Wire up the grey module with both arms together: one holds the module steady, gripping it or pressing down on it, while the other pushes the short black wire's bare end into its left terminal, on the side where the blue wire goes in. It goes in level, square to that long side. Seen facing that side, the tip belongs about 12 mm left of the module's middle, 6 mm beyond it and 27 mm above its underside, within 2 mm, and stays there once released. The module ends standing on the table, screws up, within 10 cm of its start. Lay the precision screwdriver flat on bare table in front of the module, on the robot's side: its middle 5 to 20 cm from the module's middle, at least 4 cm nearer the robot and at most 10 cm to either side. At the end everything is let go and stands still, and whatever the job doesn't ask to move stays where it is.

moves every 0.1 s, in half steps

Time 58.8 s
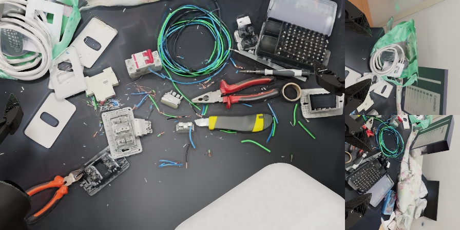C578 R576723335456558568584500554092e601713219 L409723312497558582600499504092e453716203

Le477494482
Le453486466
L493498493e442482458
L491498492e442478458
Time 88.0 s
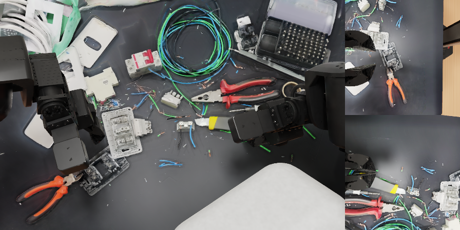C578 R540754295471596497474496596004e631664288 L456738286508597476405500469028e409640243

R558506550498510498515
R572506567497512495510
R583510575497514493519
R579508574498514498514
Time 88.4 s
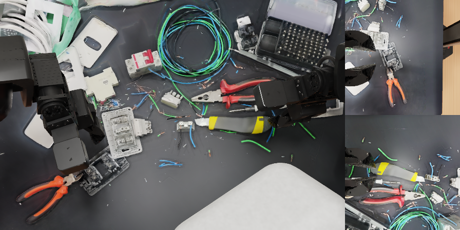C578 R553755307473596496481498598022e638658282 L456738286508597476405500469028e409640243

R566506556498512498515
R550504543499508496509
R521502520498502500505
R509502508
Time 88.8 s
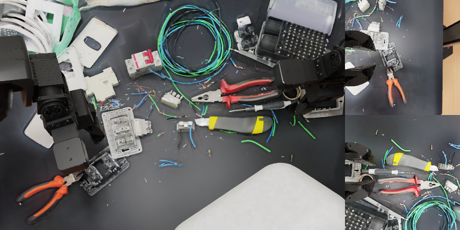C578 R561756315474596497485500599033e641655279 L456738286508597476405500469028e409640243

hold
hold
hold
R499504496507502497491
R497508493513504496491
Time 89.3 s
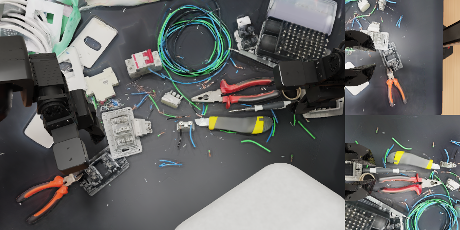C578 R562756315475597501487496599029e641655279 L456738286508597476405500469028e409640243

R492508487511500498493
R496510489511500498500
R497510491513502496500
R496510487511502496500
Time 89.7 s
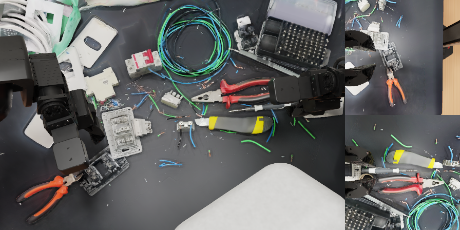C578 R561758314478597510488487598025e641656279 L456738286508597476405500469028e409640243

R492508487511502498500
R494510489513502496500
R493508491511502498500
R493508491
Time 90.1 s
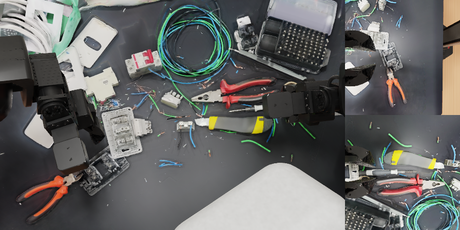C578 R561760313480596518490479597025e640659280 L456738286508597476405500469028e409640243

R496510497
R496510501
R496512501
R498512502
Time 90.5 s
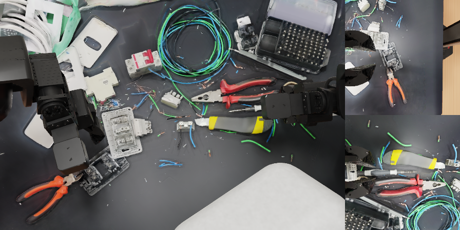C578 R560761313480596519490479597025e639660280 L456738286508597476405500469028e409640243

R498510500
R498510500
R496512501
R498512502
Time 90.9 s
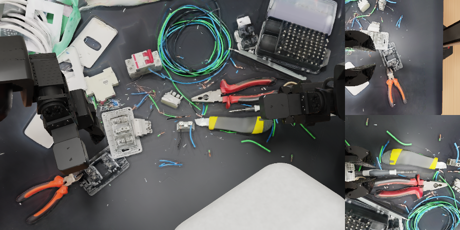C578 R560763313480596519490479597025e638661281 L456738286508597476405500469028e409640243

R498512502
R498512500
R496510499
R496510499
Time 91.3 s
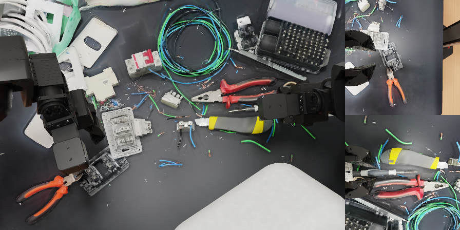C578 R559765314480596519490479597025e638662281 L456738286508597476405500469028e409640243

R498508502
R498508500
R498506500
R498504500
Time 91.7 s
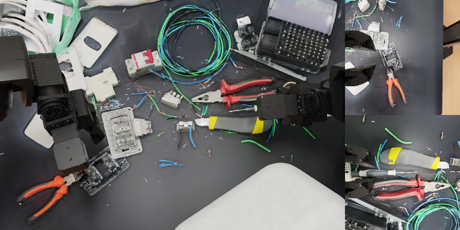C578 R559767314480596518490479597024e637663281 L456738286508597476405500469028e409640243

hold
hold
R500500500
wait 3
R500500500500500500475
R500500500500500500475
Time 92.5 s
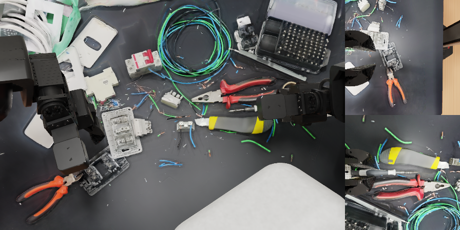C578 R559767314480596519490479597016e638662281 L456738286508597476405500469028e409640243

R500500500500500500484
R500500500500500500484
R500500500500500500484
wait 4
R505480495
R510460491
R495438479498496500490
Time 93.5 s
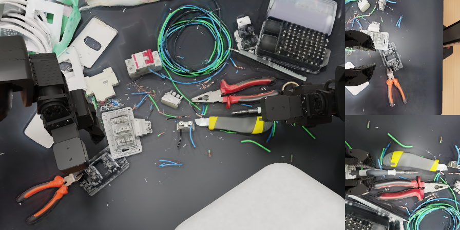C578 R561762311481597517489481598016e638661281 L456738286508597476405500469028e409640243

R480426464496492499490
R448450445492484501490
R429480437488480500490
R417494425486478500490
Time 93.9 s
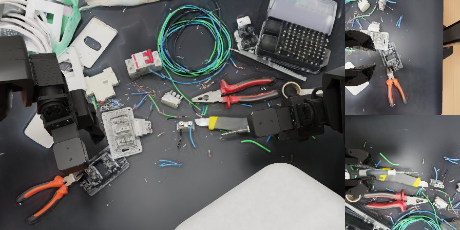C578 R551755299481598507479489597016e633663286 L456738286508597476405500469028e409640243

R419492430488478498490
R419496430488478498490
R419500430486478498490
R435520440490484498490
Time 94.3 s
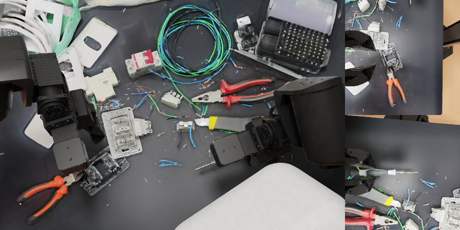C578 R535755284482598496464498593016e617673295 L456738286508597476405500469028e409640243

R449538455494490499490
R476542472496496497490
R488534486
R493530493
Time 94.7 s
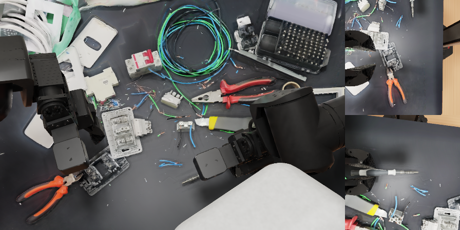C578 R530763279483598494461499592016e609679296 L456738286508597476405500469028e409640243

R493528491e488498508
R497516495e492492509
R499502506
R497498504
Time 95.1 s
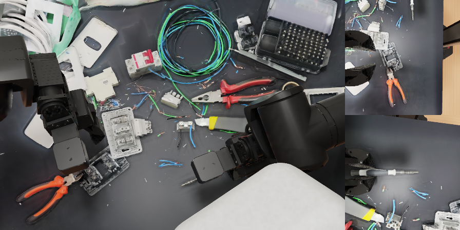C578 R529766278484598493461500592016e608679297 L456738286508597476405500469028e409640243

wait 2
R500502502
R500506502
R500508502
R500508502e496486510
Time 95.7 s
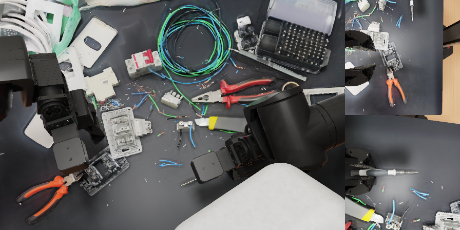C578 R529767278483598493461500592016e608679297 L456738286508597476405500469028e409640243

R500508500e496482512
R500500500
R500500500
hold
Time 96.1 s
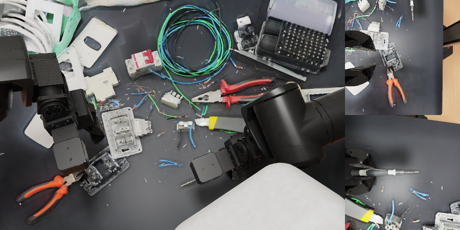C578 R529767278484598493461500592016e607677298 L456738286508597476405500469029e409640243

hold
R500500500500500502516
R500500500500500502516
R502500498500500500514
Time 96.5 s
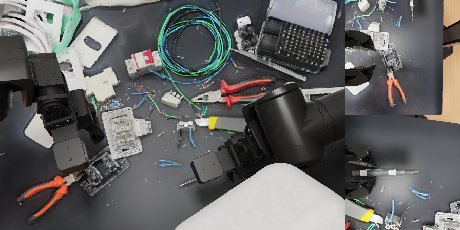C578 R529767278483598493461500592028e607677298 L456738286508597476405500469029e409640243

R500500500500500500506
hold
hold
hold
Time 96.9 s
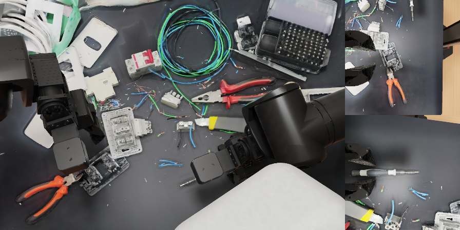C578 R529767278483598493461499592031e607676298 L456738286508597476405500469029e409640243

hold
R502486500
R502472500
R507450509497500508500
R515438519495500515500
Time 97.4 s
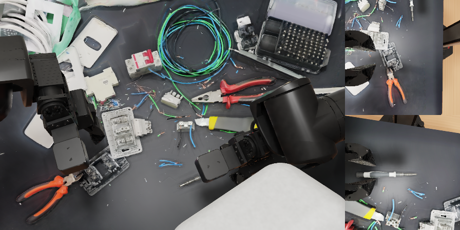C578 R530760278479597490461501592031e612672297 L456738286508597476405500469029e409640243

R529434531495500519500e596410482
R534436528493500519500e604414461
R532454528498502514500
R519468517498502510500
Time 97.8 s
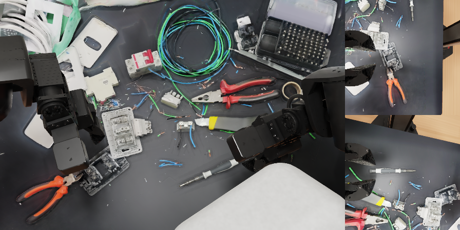C578 R535749283467593486461500592031e630658291 L456738286508597476405500469029e409640243

R511484506
R503494507
R500498500
hold
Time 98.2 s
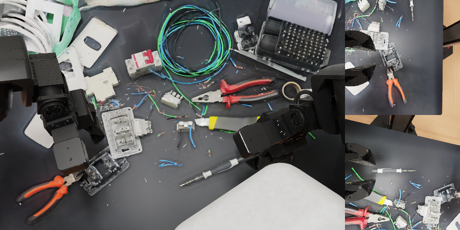C578 R536747283466593486461500592031e632656289 L456738286508597476405500469029e409640243

hold
hold
hold
hold
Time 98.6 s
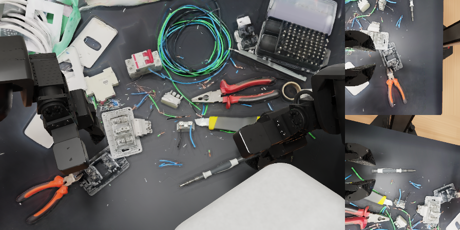C578 R536747283466593486461500592031e632656289 L456738286508597476405500469029e409640243

hold
hold
hold
hold
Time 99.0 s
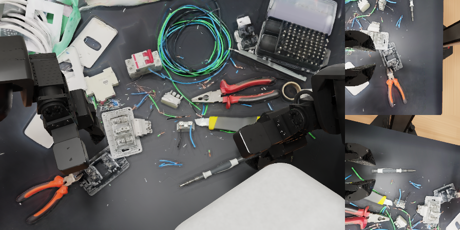C578 R536747283466593486461500592031e632656289 L456738286508597476405500469029e409640243

hold
hold
hold
hold
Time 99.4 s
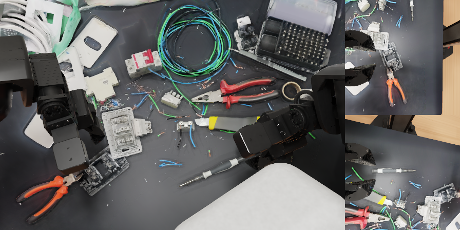C578 R536747283466593486461500592031e632656289 L456738286508597476405500469029e409640243

done
